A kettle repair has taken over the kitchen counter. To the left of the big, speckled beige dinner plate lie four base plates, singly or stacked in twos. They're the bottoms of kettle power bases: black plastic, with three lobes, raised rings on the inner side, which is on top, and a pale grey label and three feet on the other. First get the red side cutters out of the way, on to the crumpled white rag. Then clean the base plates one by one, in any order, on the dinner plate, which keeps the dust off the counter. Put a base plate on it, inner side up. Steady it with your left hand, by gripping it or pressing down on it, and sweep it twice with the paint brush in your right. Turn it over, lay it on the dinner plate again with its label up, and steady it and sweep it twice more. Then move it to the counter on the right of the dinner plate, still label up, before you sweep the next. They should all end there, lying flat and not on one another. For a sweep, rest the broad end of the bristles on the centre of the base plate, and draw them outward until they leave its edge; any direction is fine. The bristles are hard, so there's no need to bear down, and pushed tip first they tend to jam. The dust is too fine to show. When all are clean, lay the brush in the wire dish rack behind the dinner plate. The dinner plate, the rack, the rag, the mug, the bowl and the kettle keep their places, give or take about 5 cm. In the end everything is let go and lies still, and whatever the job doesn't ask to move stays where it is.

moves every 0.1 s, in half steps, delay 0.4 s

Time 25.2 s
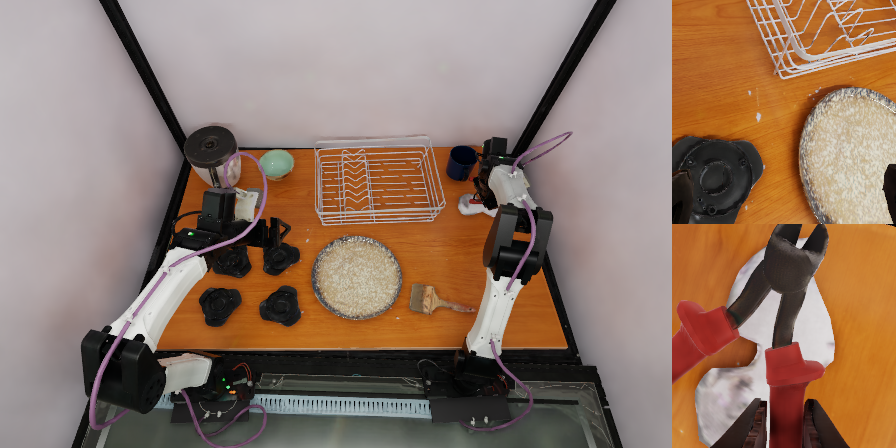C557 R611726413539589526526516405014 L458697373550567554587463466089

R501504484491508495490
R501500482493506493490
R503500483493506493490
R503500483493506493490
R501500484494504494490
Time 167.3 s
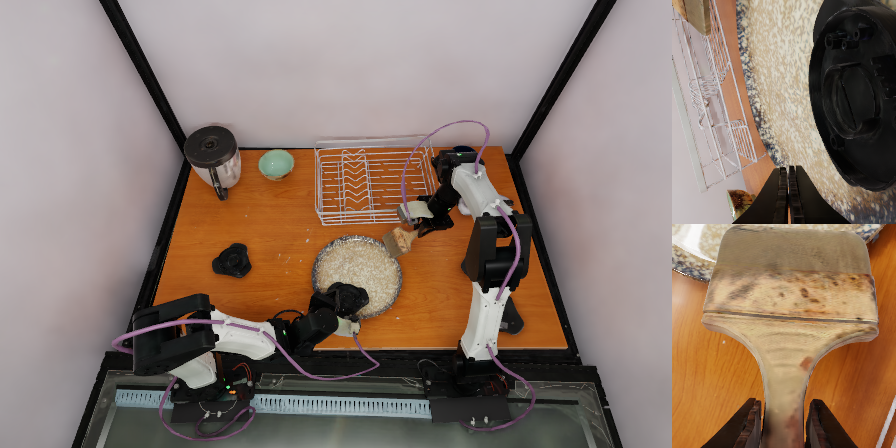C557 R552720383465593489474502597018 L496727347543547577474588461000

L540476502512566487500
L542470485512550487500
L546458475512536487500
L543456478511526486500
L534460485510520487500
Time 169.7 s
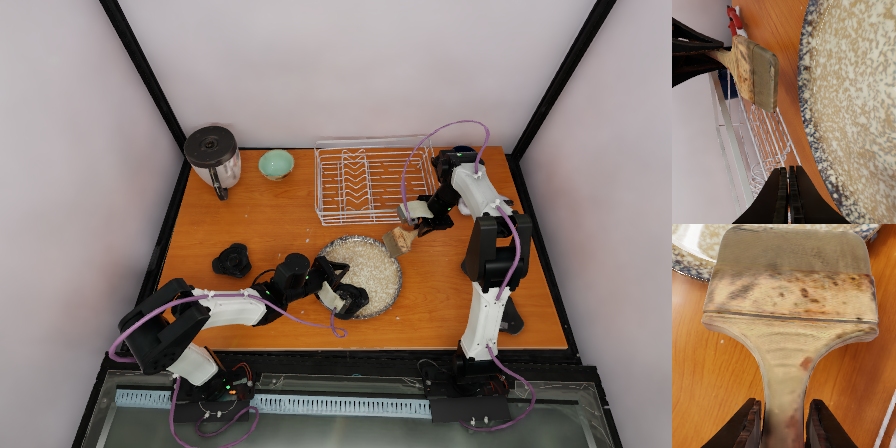C557 R552720383465593489474502597018 L506714357575541551466591476000

L471556478441468546523
L466568475440466551514
L464576471439468552513
L461572468440468553505
L461566465442468552500
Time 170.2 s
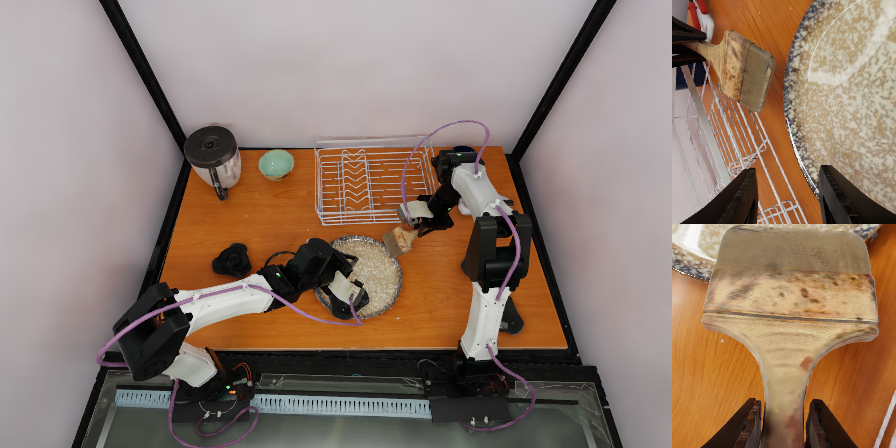C557 R552720383465593489474502597018 L508712356562563547459577451033

L460560464442468552500
L460556461442468552500
L457556458442470552500
L457556456442470552500
L457558450440472551500
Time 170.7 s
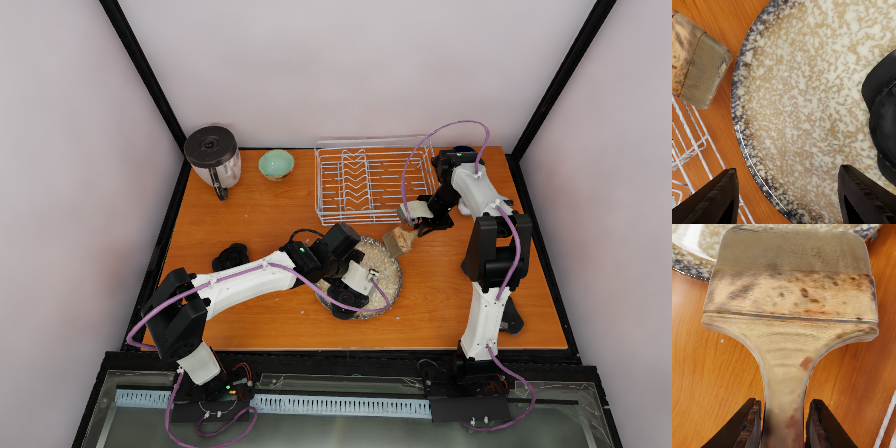C557 R552720383465593489474502597018 L510716355541585533455550426046

L455558449443474548500
L455558449446476545500
L454552450453480541500
L457542453460484533500
L460532458468488527500
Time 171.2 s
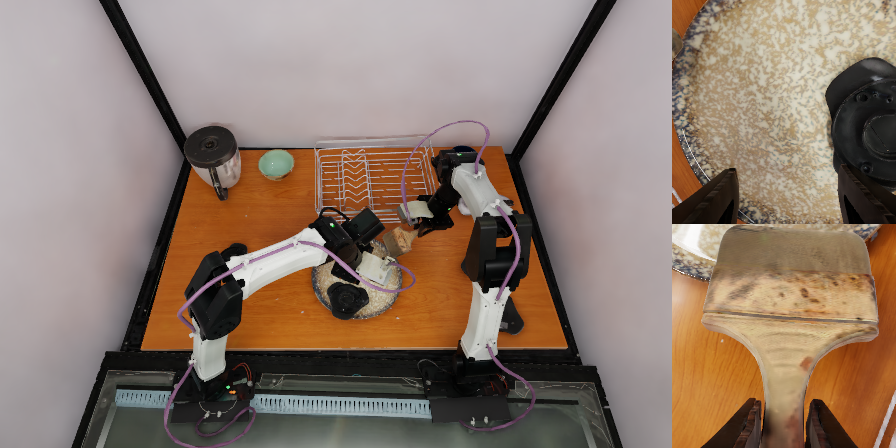C557 R552720383465593489474502597018 L510720354520597515461521411046

L461524463475492523500
L465522470481494520500
L468524472483496517500
L468524475483496517500
L473522476486496514500
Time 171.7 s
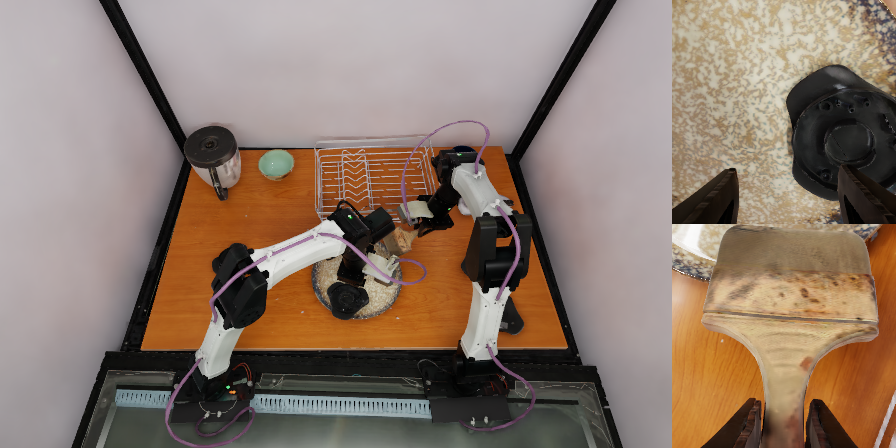C557 R552720383465593489474502597018 L509724351509600501466504406046

L477516483489498512500
L484506490493498507500
L489502495
L494502497
hold
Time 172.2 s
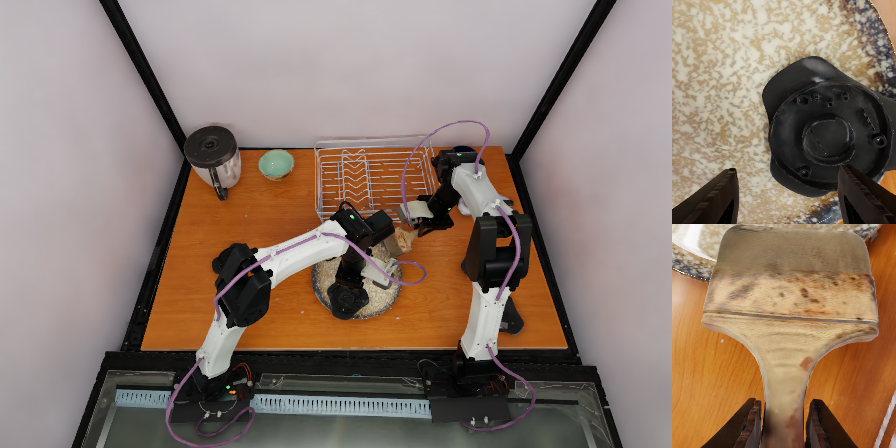C557 R552720383465593489474502597018 L507726348503600496468497405046

hold
hold
hold
L499526510499500504500
L496546516495498509500
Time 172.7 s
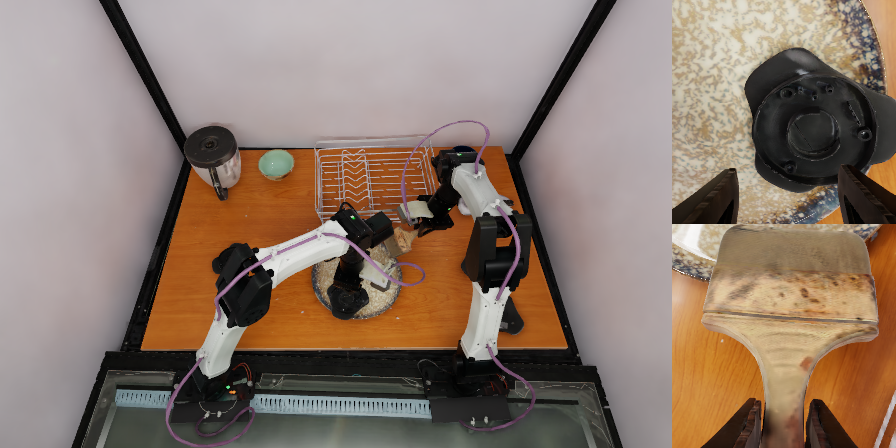C557 R552720383465593489474502597018 L505726347501600494468494405046

L496560518493498510500
L498554520495498509500
L505534515499500504500
L513520512501502501500
L516514510
L513508510
L510508507501502499500
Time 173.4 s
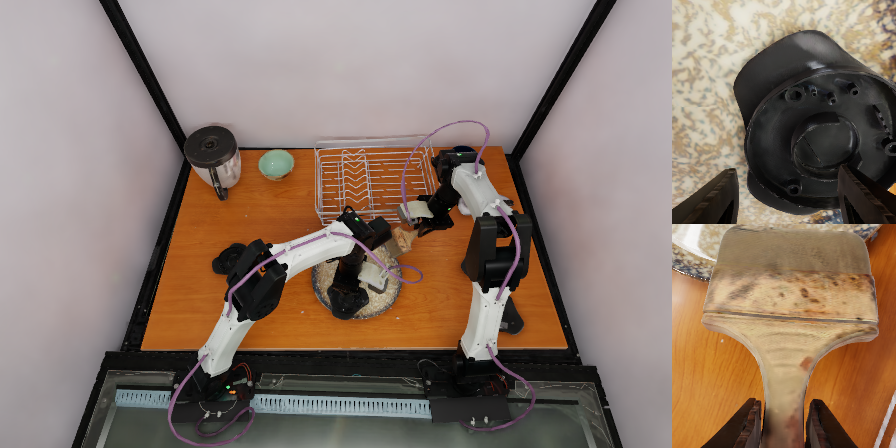C557 R552720383465593489474502597018 L502737348493599487472485405046

L510510507
L510516507501502501500
L510516507
L511514508
L510506507
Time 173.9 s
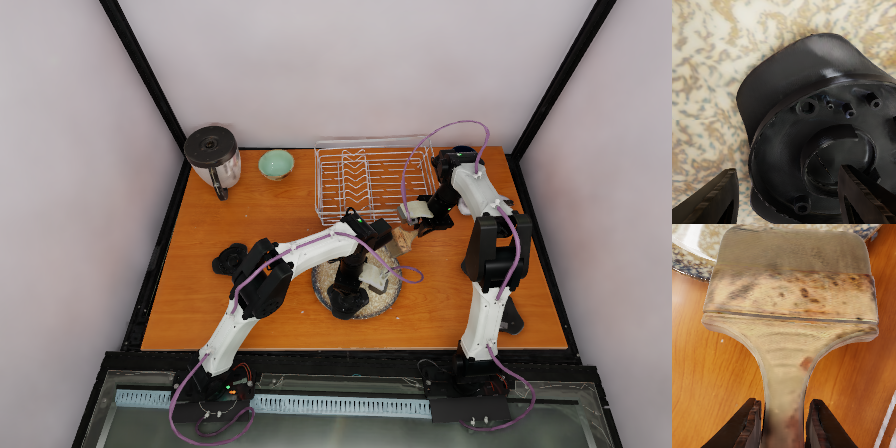C557 R552720383465593489474502597018 L503740348491599486472484405046

L510506507
L510506507
L510504507
L510506507
L510504507
L510504507
L510504507
L507504504
L503504503
L500504503
L500504503
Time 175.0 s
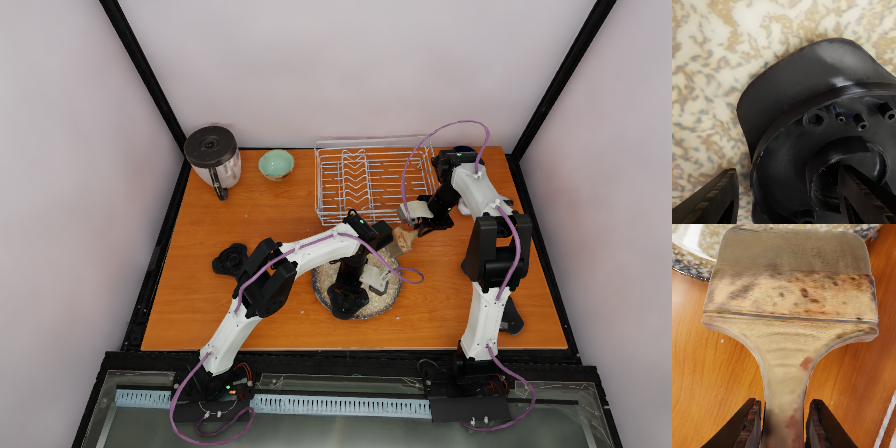C557 R552720383465593489474502597018 L503742349491598485472483405046

hold
hold
hold
hold
hold
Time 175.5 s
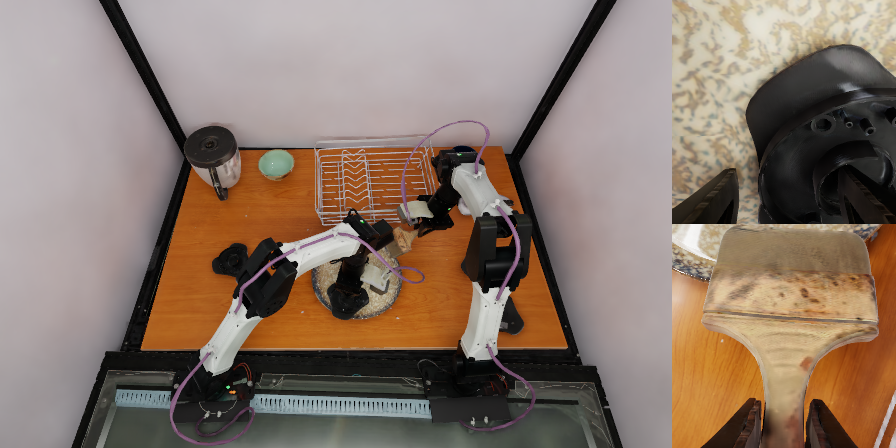C557 R552720383465593489474502597018 L504742349491599486472484405046

L497502500499502501460
L497502500499500501460
L499502499499502501470
L497504497497502503472
L497504497499502501472
L496504499499500501472
L496478496
L496454493
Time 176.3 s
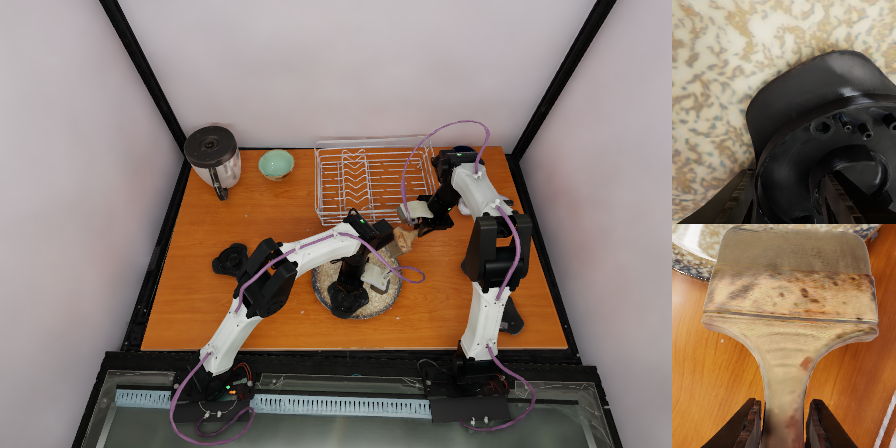C557 R552720383465593489474502597018 L504742349492599486472484405029

L494450475494498503490
L488446455487496504490
L482464447485494505490
L483480445485494505490
L485492455486494500490
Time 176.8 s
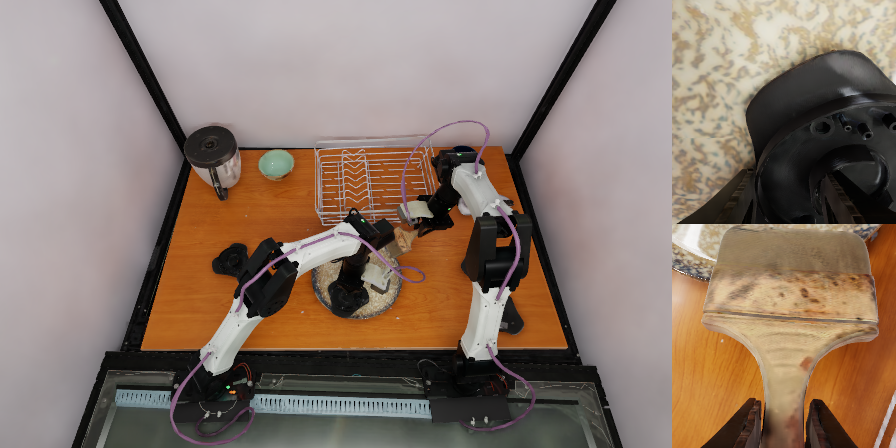C557 R552720383465593489474502597018 L505741350492599488471486405029

L488500463487494499490
L489496465489494497490
L488496463489494500490
L488496463487494502490
L488496463486494503490
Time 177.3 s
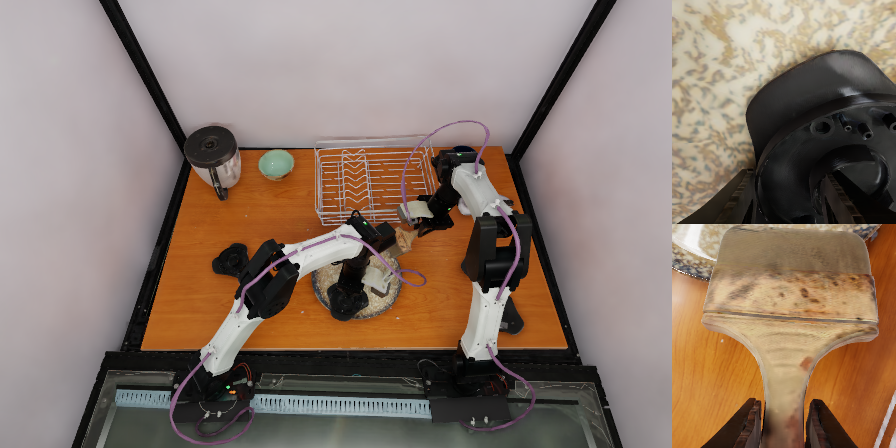C557 R552720383465593489474502597018 L504742347490598486472483406029

L488496463486494503514
L488496463486494503512
L488496463486494503511
L500500500500500500500
hold
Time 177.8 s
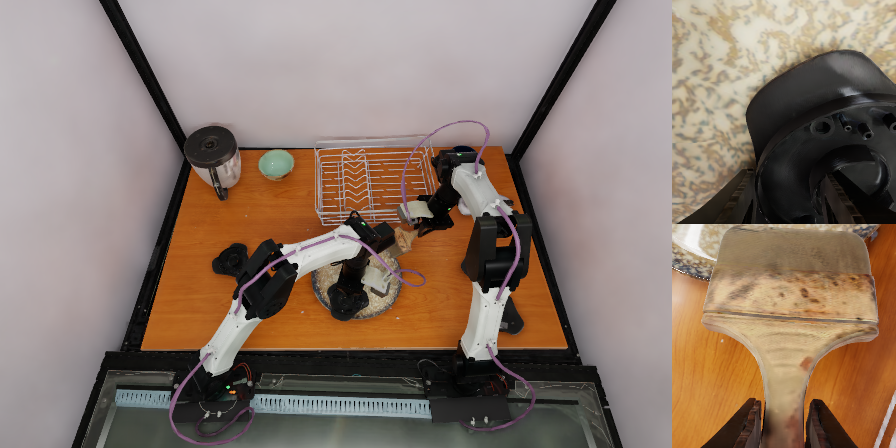C557 R552720383465593489474502597018 L504742348491599486471484405029

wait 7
L500500500500500500460
L500500500500500500460
L500500500500500500472
L500500500500500500472
L500500500500500500472
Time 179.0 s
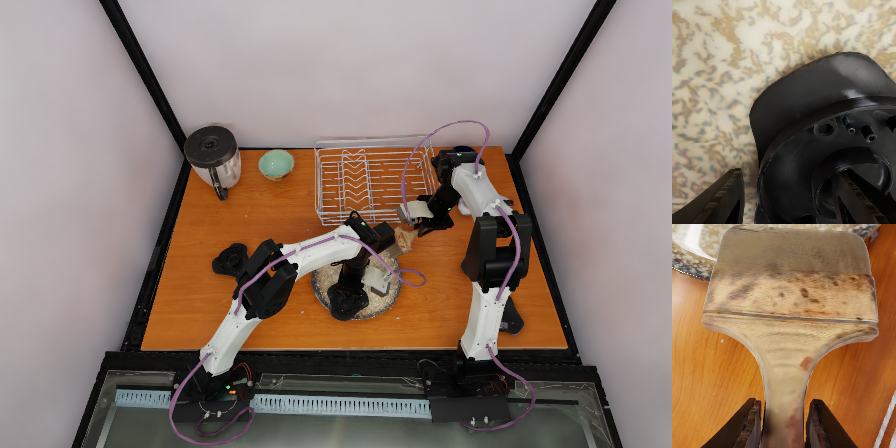C557 R552720383465593489474502597018 L504742348491599487472485405029

L500478500
L500458500
L499440496
L497422492497500500490
L493428485494498500490
L488440478492498500490
L485456469490498502490
L487460468489498500490
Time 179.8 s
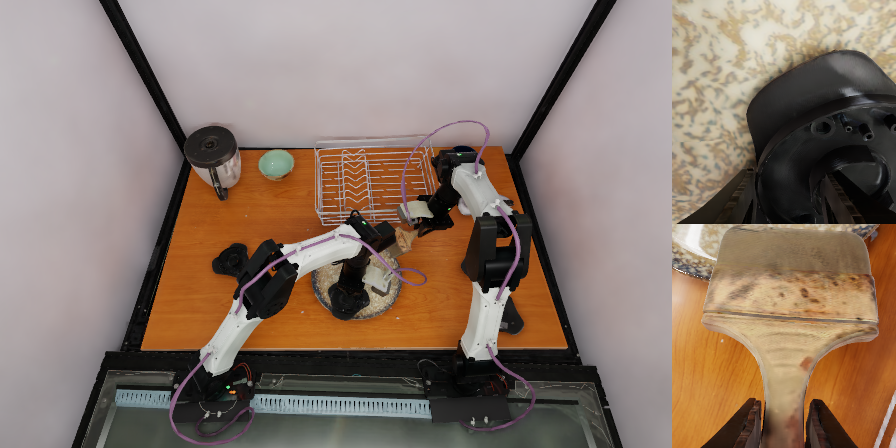C557 R552720383465593489474502597018 L504740348491599486472484405029

L489460465487496499490
L489462468490496499490
L488462472490496499490
L488462475493496499490
L490460479494496497490
